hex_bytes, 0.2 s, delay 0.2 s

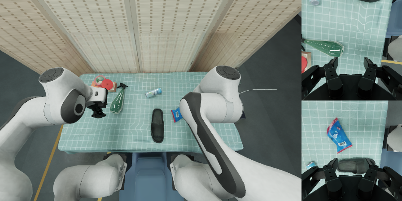R 214 579 179, -4 100 -5, -4 -6 -100, 63. L -278 579 185, 7 100 -2, 7 -2 -100, 61. Camera 876, -1 92 38, 100 1 0

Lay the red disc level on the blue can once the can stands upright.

62B6E98766526A894282B6F162187574F99D5F281C
